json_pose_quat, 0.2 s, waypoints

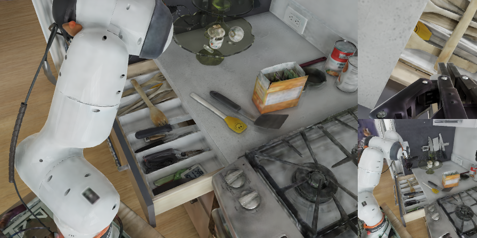R 562 352 51, 0 -5 -100, -100 -6 0, 4. Camera -99 -367 762, 51 42 -75, 65 -76 1
{"arm": {"position": [0.562, 0.352, 0.051], "rotation": [0.018, 0.727, -0.686, 0.016], "gripper": 0.004}}

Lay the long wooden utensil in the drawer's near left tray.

{"arm": {"position": [0.548, 0.356, 0.022], "rotation": [0.016, 0.676, -0.736, 0.014], "gripper": 0.042}}
